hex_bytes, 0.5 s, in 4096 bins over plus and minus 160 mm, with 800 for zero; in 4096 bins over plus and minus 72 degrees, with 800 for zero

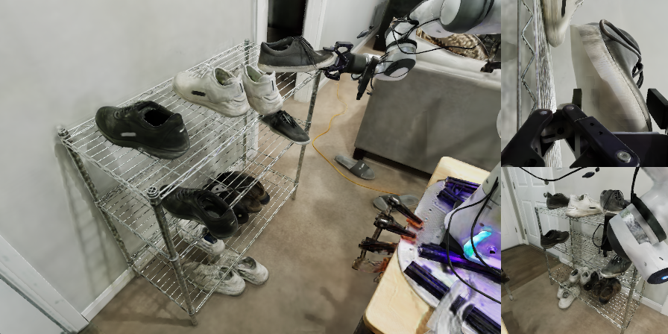R 267 428 1062, -98 -18 -12, 18 -98 3, 66. Camera 634, 0 68 74, 100 -1 0

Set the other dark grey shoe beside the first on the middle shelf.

7FB7FC7FD800800800B4D
